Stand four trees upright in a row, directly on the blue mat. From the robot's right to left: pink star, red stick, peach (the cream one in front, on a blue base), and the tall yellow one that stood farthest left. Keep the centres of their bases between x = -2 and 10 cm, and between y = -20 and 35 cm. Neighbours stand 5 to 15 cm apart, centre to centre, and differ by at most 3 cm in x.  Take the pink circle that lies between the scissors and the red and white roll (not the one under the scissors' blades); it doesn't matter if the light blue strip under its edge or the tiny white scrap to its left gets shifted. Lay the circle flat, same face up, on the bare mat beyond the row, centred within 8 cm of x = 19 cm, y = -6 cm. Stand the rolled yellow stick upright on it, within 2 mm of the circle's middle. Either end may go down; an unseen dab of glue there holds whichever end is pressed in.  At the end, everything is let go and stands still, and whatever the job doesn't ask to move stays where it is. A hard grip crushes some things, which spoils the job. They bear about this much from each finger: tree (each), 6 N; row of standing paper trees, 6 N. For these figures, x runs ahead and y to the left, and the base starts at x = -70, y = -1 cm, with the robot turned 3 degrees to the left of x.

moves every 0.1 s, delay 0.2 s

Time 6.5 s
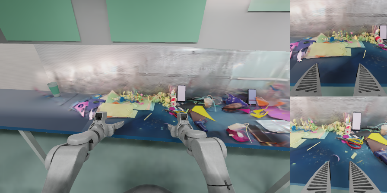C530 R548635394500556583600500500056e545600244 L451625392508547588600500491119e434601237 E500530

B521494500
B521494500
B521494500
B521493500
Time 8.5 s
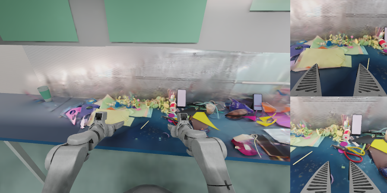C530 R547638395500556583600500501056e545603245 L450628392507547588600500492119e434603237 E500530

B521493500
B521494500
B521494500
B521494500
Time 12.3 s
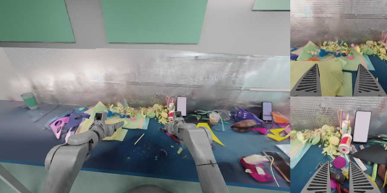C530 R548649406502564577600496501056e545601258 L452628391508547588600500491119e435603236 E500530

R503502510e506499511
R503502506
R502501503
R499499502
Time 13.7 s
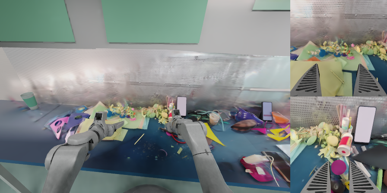C530 R548654412503565576600495501056e546600266 L452628391508547588600500491119e435603236 E500530

R502507503
R503505501
R503504500
R503504500
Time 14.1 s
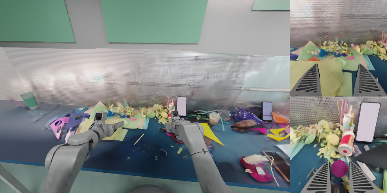C530 R548657413503565576600495501056e546600267 L452628391508547588600500491119e435603236 E500530

R502504500
R503503499
R503502499
R503501500
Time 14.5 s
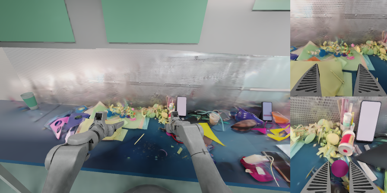C530 R548658414503565576600495501056e546600267 L452628391508547588600500491119e435603236 E500530

R502501499
R502501499
Re505501501
Re505501501
R502500500
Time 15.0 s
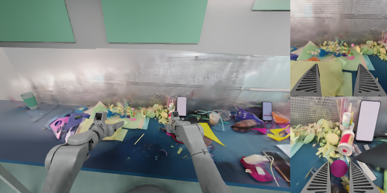C530 R548658414502565576600496501056e546600267 L452628391508547588600500491119e435603236 E500530

R500501500
R499502500
hold
hold
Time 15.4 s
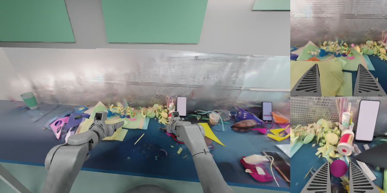C530 R549658414503565576600495500056e547600267 L452628391508547588600500491119e435603236 E500530

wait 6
R499501499499500499484
R499501499499500499484
R500501499499500500493
hold
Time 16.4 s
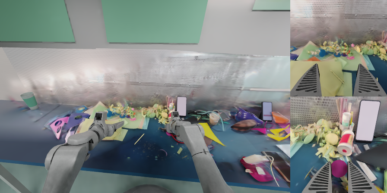C530 R549658414503565576600495500045e547600267 L452628391508547588600500491119e435603236 E500530

hold
hold
R500490499
R500479499
R493468498
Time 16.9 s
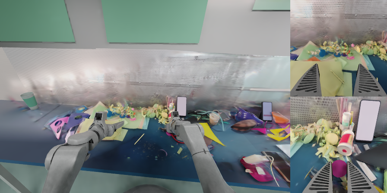C530 R549658413503566575600495501043e547600268 L452628391508547588600500491119e435603236 E500530

R486464496502499501500
R470475487501495501500
R461488479501492501507
R453496472500491502500
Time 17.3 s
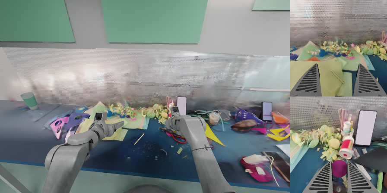C530 R543646410501565576600495503043e546600266 L452628391508547588600500491119e435603236 E500530

R450499469500491503500
R449501469500491503500
R449502470500490503500e503504479
R460510476500492502500e506504483
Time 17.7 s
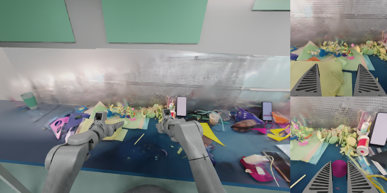C530 R524646399490565575599497516043e545601258 L452628391508547588600500491119e435603236 E500530

R475519484500495501500
R486522492
R493521496
R496515498
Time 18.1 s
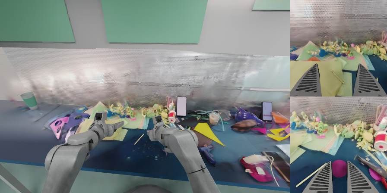C530 R512652392482566573597500524043e546603252 L452628391508547588600500491119e435603236 E500530

R496511499
R496506500
R496504500
R496501500
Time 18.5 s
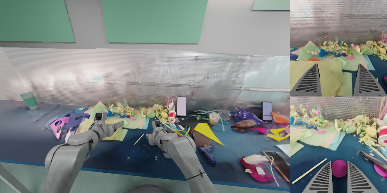C530 R512658391482566573597500524043e547603250 L452628391508547588600500491119e435603236 E500530

R496499500
R497499500
R497499500
R498499500
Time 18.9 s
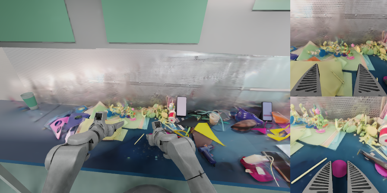C530 R512658391482565573597500524043e547603250 L452628391508547588600500491119e435603236 E500530

R498499500
hold
hold
hold
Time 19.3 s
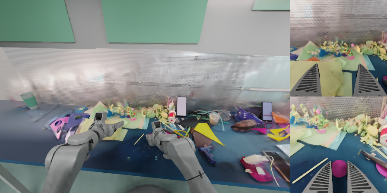C530 R511658391482565573597500524043e547603250 L452628391508547588600500491119e435603236 E500530

R500499500500500500517 L500500500500500500460
R500499500500500500517 L500500500500500500460
R500499500500500500510 L500499500500500500460
L500499500500500500460
R500488499 L510504498498503501460
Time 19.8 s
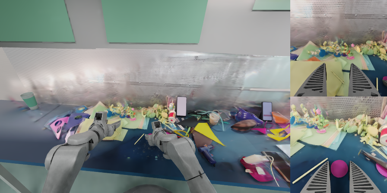C530 R511658391482565573597500524058e547603250 L452628391508547588600500491066e434603236 E500530

R501478498 L519507497496505501478
R510470496500499500500 L533512495493510502493
R520465495501497500500 L542515494492513503500
R540474495501493500500 L547518494491515504500
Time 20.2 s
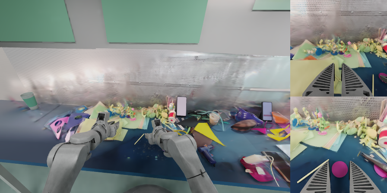C530 R511651389480566573597501526058e550604251 L460631390514552585599501483020e432603241 E500530

R553484494501490499500 L550520493490516504500
R562491494501490498500 L549519494490516504500
R561494493501489498500 L546519495490516504500
R553495494501491498500 L534520497491514504500
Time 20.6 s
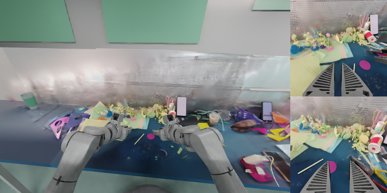C530 R525643387471565571593502536058e563605252 L478639387527562574593502464020e428601251 E500530

R545496495501492498500 L522521499493512503500
R531497496501495499500 L511518500495508502500
R525499498501497499500 L504513502497505502500
R512500499e516495498 L502506502
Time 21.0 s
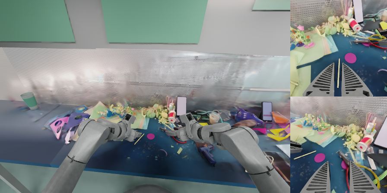C530 R545641385462564567587500549058e586603251 L492649384537572558584500446020e424597266 E500530

R508500501 L501501502
R505500502 L502499500
R503500501 L503499500
R503500501 L503499500
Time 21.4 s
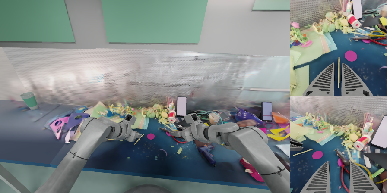C530 R547641384461564566586500551058e590601250 L492651385537574557583501444020e422596268 E500530

R503499501 L503499500
R503499501 L502500499
R502499501
R502500501
hold
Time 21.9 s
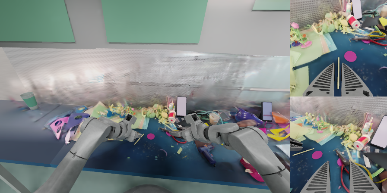C530 R547641384461564567586500550058e591601250 L492651385538573557583501444020e423596268 E500530

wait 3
L501509501500500500494
L503518503500500500494
L501517503
L499512503
L498508503
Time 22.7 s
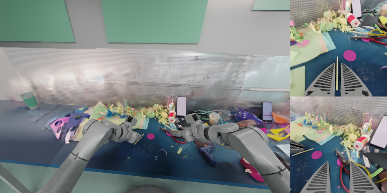C530 R548641384461564567586500550058e591601250 L494655385539573556582500443014e423596268 E500530

L498506502
L497504502
L496504502
L496503502
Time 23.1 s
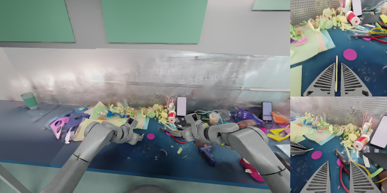C530 R548641384461564567586500550058e591601250 L495658385539573556582499443014e423596268 E500530

L496502502
L496501502
L496501502
L498501501
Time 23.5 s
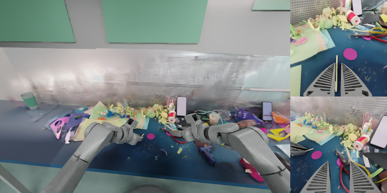C530 R548641384461564567586500550058e591601250 L494658386539573556583500444014e423596268 E500530

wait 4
L500501500
hold
hold
hold
